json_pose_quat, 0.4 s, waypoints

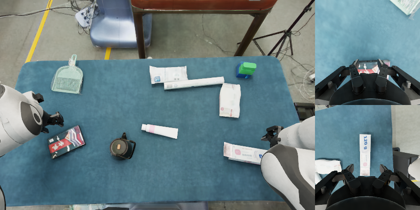R 343 -381 181, 1 -1 -100, -99 14 -1, 80. L 435 457 64, -1 -1 -100, 47 -88 0, 56. Camera 226 -13 864, 38 2 -92, 4 -100 -1
{"right": {"position": [0.343, -0.381, 0.181], "rotation": [0.001, 0.658, -0.753, 0.005], "gripper": 0.080}, "left": {"position": [0.435, 0.457, 0.064], "rotation": [0.002, 0.970, 0.242, -0.005], "gripper": 0.056}}

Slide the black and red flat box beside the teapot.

{"left": {"position": [0.415, 0.445, 0.171], "rotation": [0.001, 0.969, 0.245, 0.002]}}
